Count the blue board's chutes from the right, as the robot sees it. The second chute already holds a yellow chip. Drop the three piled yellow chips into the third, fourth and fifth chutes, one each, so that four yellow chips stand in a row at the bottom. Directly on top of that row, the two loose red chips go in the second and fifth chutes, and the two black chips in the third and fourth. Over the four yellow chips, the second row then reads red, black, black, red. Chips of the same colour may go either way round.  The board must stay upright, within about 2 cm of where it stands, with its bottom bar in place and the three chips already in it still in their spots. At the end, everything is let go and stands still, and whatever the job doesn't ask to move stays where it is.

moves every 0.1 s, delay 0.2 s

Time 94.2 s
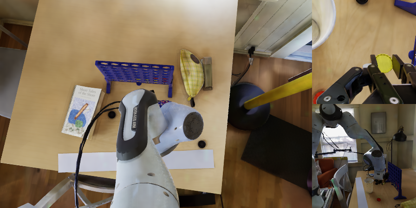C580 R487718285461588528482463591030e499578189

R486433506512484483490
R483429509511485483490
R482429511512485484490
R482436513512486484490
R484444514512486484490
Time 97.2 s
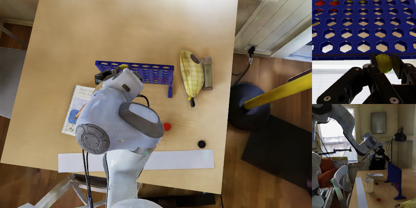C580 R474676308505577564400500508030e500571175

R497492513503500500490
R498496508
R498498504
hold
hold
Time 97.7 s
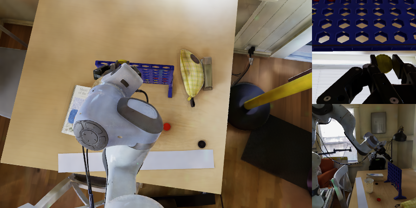C580 R473673312505575566400500508030e499571176

hold
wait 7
R500503498
R500506498
R500508498
R501510499
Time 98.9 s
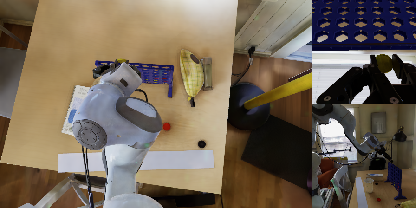C580 R473673312505575566400500508030e498572177

R501511499
R500511499
R500511499
R500509499
R500507500
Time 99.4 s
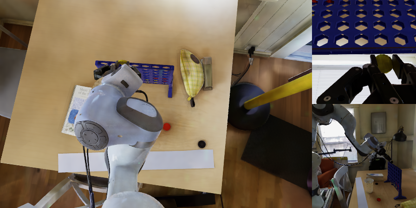C580 R473676312505575566400500508030e497572178

R500505500
R500504500
R500503500
R500503500
R500503500
R500502500
hold
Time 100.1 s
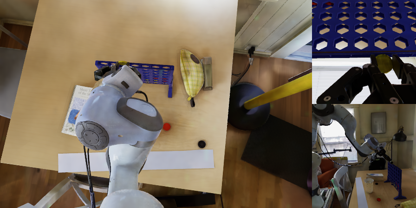C580 R473677312505575566400500508030e496573178

hold
hold
hold
R500500500500500500519
R500500500500500500519
R500500500500500500519
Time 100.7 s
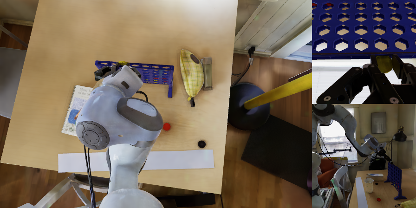C580 R473678312505575566400500508030e496573178

R500500500500500500511
hold
hold
hold
hold
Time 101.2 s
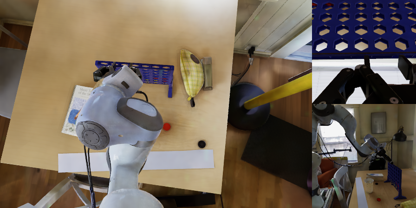C580 R473677312505575566400500508049e496573178

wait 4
R501496493498500500500
R502492486496500501500
R509491474488501502500
R517490463480502503500
R526492455475502504500
R530493451472501505500
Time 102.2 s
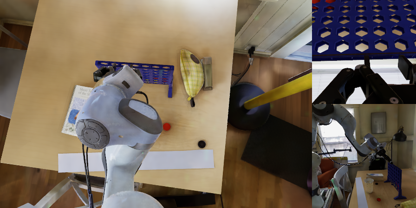C580 R474677310505578563401499510049e498572177

R533499450472500506500
R534504452472499506500
R524505462479499505500
R523508466481499505500
R524510468481499505500
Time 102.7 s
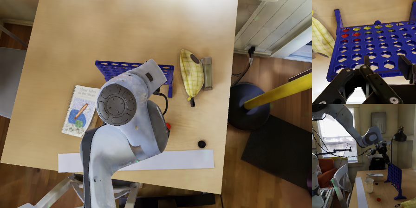C580 R489678296503595532401497517049e508568171

R525511469481499506500
R529511472482499505500
R531512474484499505500
R531513475485499505500
R532516476486499505500
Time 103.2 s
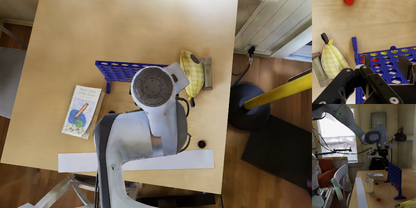C580 R499683286499599514402497520049e510568170

R532519477487499504500
R531520478488499504500
R530522478488499504500
R530523478489499505500
R530524478489500505500
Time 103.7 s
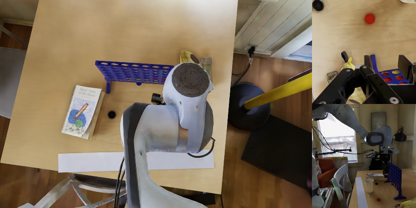C580 R513690278497600499402497522049e512568173

R530525478488500505500
R529525478486500506500
R528525480486500506500
R528526484484500506500
R528527486482500507500
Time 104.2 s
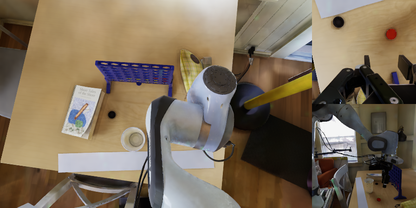C580 R527700269494599486403497524049e512571179

R525527488481501507500
R524529490479501508500
R523532491477501508500
R516526496481501507500
R513529497480501508500
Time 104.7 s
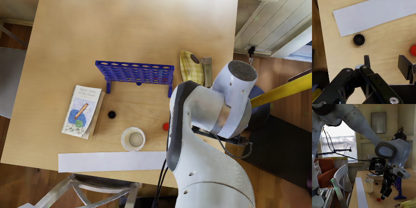C580 R540710261489593465404499528049e511579193

R510529497479502509500
R505524499482502509500
R504524501483502509500
R500522501485502509500
R498519502486502509500
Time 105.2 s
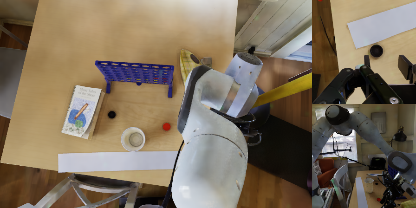C580 R548720256484581444405503530049e513594209

R496516503488502509500
R495512504490502508500
R493510504493502508500
R491508504495502507500
R490507503497502507500
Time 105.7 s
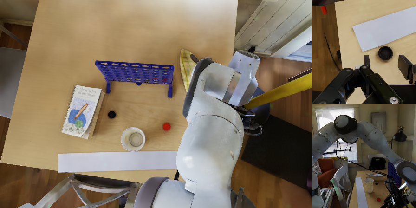C580 R551727255481571433405505531049e516607218

R489506502497502507500
R489506501497502507500
R488504502498502507500
R488502503498502507500
R488499503499503507500
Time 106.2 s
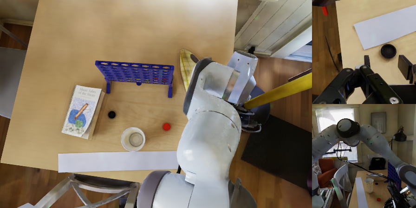C580 R552730255481569430405506531049e517611220

R488498503499503507500
R488497503499503507500
R488497502499502507500
R491498502499502506500
R495499501500501504500
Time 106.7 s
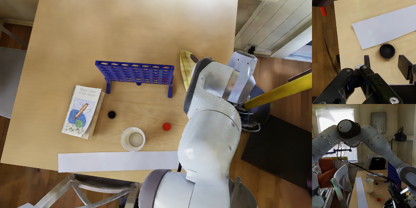C580 R551731255479568430405504532049e518613220

R498500501
hold
hold
hold
hold
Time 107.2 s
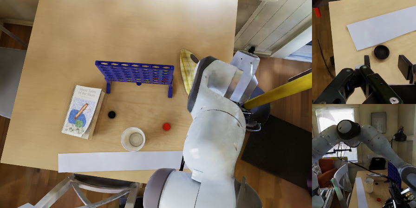C580 R549730255475567430406500533049e520613221

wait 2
R496507493
R493512487
R491515485
R491516484
R493516485
R494514487
R495512489
R496510490
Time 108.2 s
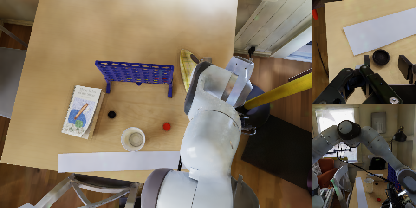C580 R546735251475565428406500533049e518614221

R496509490
R496509490
R496508491
R497506493
R498503495
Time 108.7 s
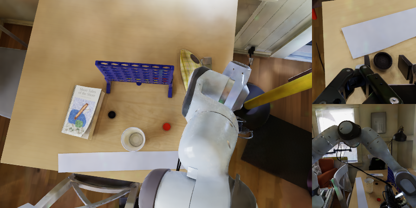C580 R546738248475565428406500533049e518614221

R498502497
R498501497
R498500497
R498498497
R499497498
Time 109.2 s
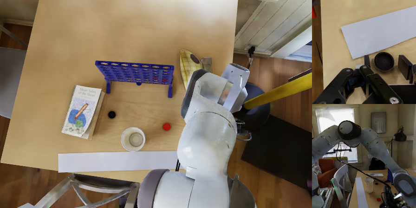C580 R545739247475566429406500533049e517613221

R500498499
hold
hold
hold
R502501501
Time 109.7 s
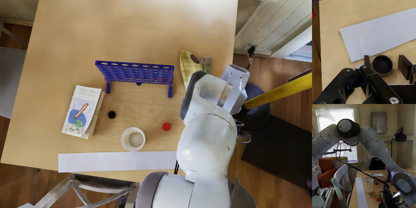C580 R544739247475567430406500533049e516611220

R502501501
R502501501
R502501501
R502501501
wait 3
R501501501499500500460
R501501501499500500460
R501501501499500500460
R500501501499500500466
R500501500499500500471
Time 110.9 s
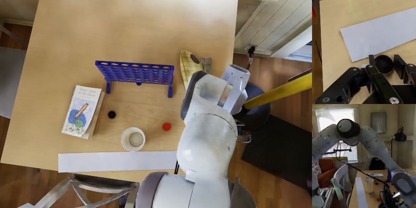C580 R545739247475567430406500533032e516611220

R500501500499500500471
R500501500499500500471
hold
hold
hold
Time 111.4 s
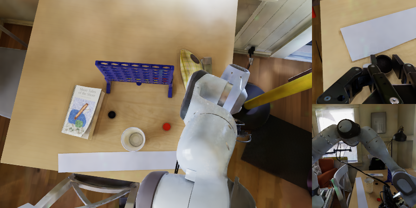C580 R545739247476567430406500533030e516612220

hold
R499492500503500499490
R499484500505499499490
R496471502513498497490
R492459503521497496490
R484448502526496495490
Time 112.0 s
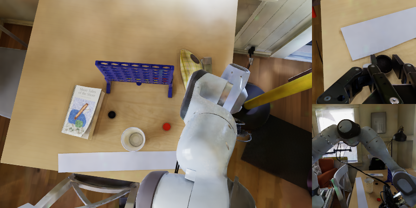C580 R545738248476568430406501533030e516610219

R477442498529496496490
R470440496529496496490
R468441494529495497490
R463441497528495496490
R460441501528496496490
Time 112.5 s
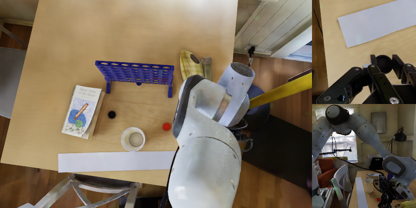C580 R543724256485587454404498529030e511590205

R455441506526496496490
R453442510524497497490
R452444514521497498490
R452446518519497498490
R452450522518497498490
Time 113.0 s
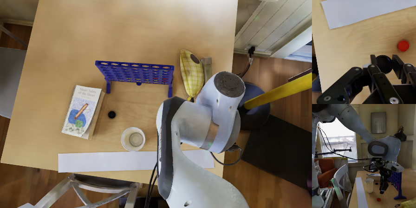C580 R530704264493598483403497523030e512572181

R452453525517498498490
R452457528518497497490
R453459531520497496490
R458464531521497496490
R462468530522497496490
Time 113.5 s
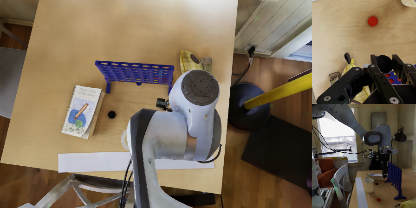C580 R513687277496600504402495519030e515567169

R470475523519497497490
R471478522521496496490
R471480522523496496490
R476486513518496497490
R475489513519496498490
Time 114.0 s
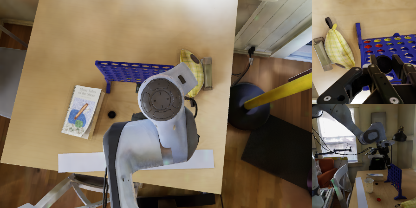C580 R501676293503594533401498515030e514566167

R476490516521496497490
R480493513517496498490
R482498512516496499490
R485500513515496499490
R487500513514496499490
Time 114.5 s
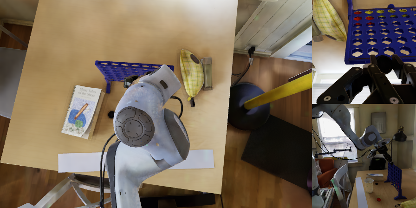C580 R495673301506585552401500512030e512567168

R488500513512497499490
R490498510509497500490
R490498510506497501490
R490499508504497501490
R490500508503497501490
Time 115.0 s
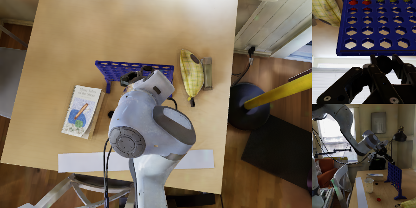C580 R493674306508577563401502510030e511568172

R490500507503497501490
R490501507503497501490
R490500505502497502490
R490499502502497502490
R490498499501497502490
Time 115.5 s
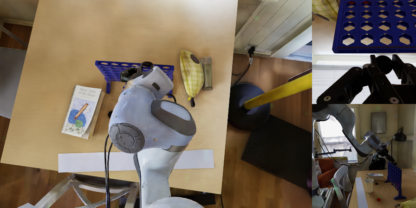C580 R493674310508575565401502510030e509570176

R491497498501497502490
R491497497501497502490
R491497496501497502490
R493498496
R496499496
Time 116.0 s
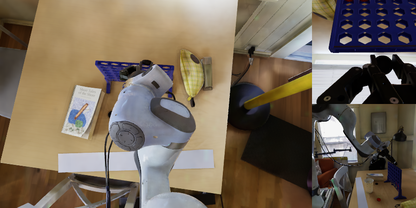C580 R491675311507575566400501509030e508570177

R498500495
R500500495
R501500496
R501500496
R500499497
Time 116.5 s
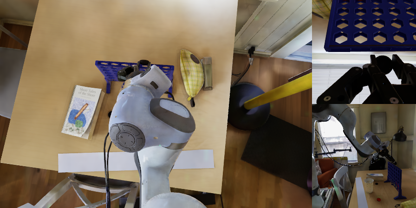C580 R490674311505574567400500508030e508570177

R500498498
R500498498
R500498499
hold
hold
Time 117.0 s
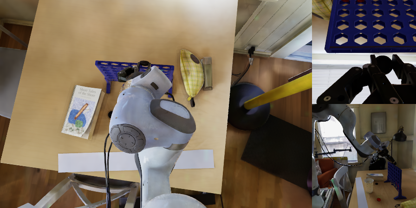C580 R490674310505575566400500507030e509570177

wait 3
R501503501
R501506501
R501508502
R500509502
R500510503
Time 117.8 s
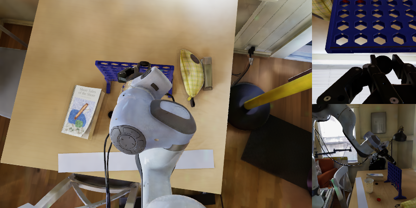C580 R490674309505575566400500508030e509570176

R499510504
R499511505
R498509506
R498506507
R498504507
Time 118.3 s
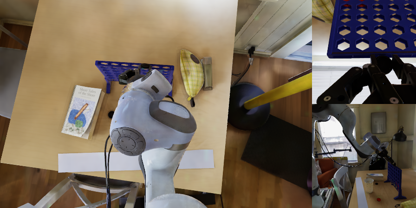C580 R491677308506575566400500508030e508570177

R498504507
R498504507
R498504507
R498504507
R498504506
R499504505
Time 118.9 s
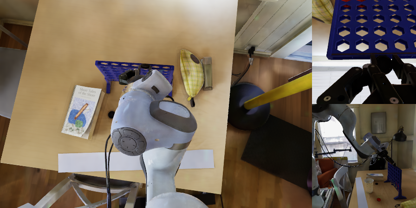C580 R490677309505575566400500508030e508570177

R499504502
R499504500
hold
R500496500
R500497499
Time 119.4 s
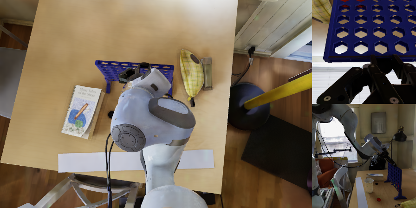C580 R490679310505575566400500508030e507571180

R500497499
R500497499
R501497499
R501497499
R501497499
R501497499
R501497499
R501498499
R501499499
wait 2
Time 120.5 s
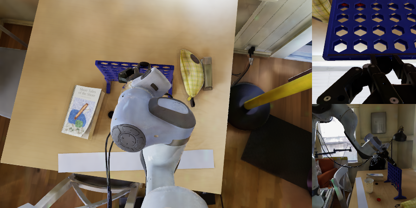C580 R490678310505574567400500507030e507571179

hold
R501500499500500499519
R501500499500500499519
R501500499500500499519
R501501499500501500511
hold
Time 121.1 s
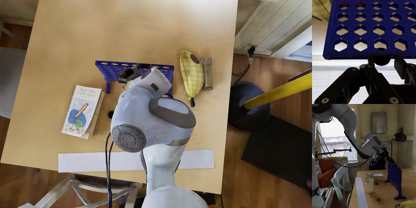C580 R490678310505574567400500507042e507571179

hold
hold
hold
hold
hold
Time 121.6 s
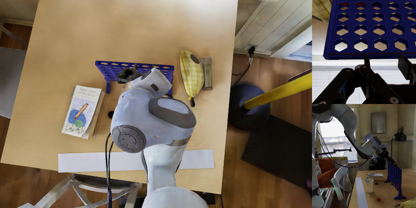C580 R490678310505574567400500508049e507571179

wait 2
R500498495498501501500
R499495490497503503500
R497492486493506506500
R496492485492505506500
R496491481489507509500
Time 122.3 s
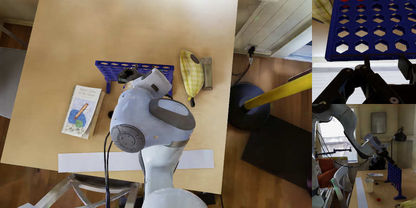C580 R490678309506576565401498512049e508570177

R497492477486509512500
R497491474484511515500
R494491473484511516500
R493492473484512516500
R491495473484512516500
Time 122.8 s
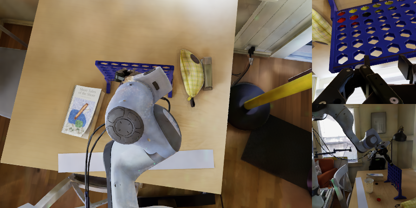C580 R488676303503585552404487526049e510568172

R489497474484513517500
R485501476484513517500
R482503477484513517500
R476511479484513517500
R472517480485513517500
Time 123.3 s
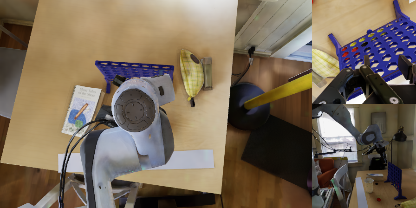C580 R484676291492594532415477547049e511566166

R478514488489510513500
R477521492491509512500
R476528493491510511500
R474533493490510512500
R473539495488512513500
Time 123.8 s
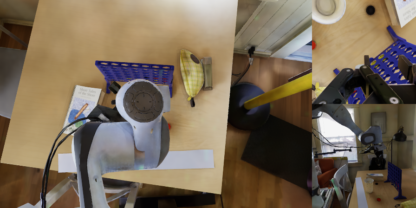C580 R476681282479596517427473563049e510567167

R474542497486513515500
R481532503490510512500
R485529509490510512500
R486527511488512514500
R486527513486514517500
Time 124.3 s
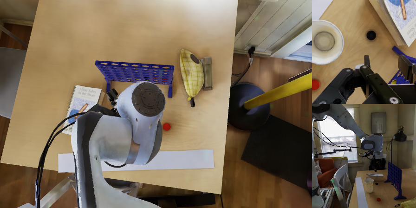C580 R467694276467594505441475577049e506570175

R488528515485515518500
R490529517485516518500
R490528518485516518500
R491527518486516519500
R491526519486516519500
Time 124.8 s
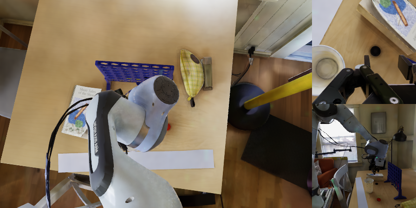C580 R463703275451587494460483590049e504574184

R492526519485516519500
R493525520485517519500
R494530522489513515500
R495533522494510510500
R495532521497507507500
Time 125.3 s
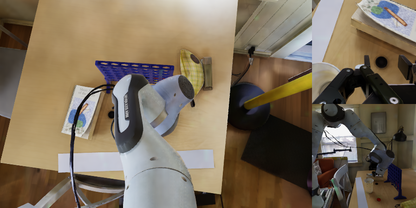C580 R461712275433573488479497598049e505582196

R494528520499505505500
R495523519500504505500
R497516518501504505500
R499513518502504505500
R500512517502504504500
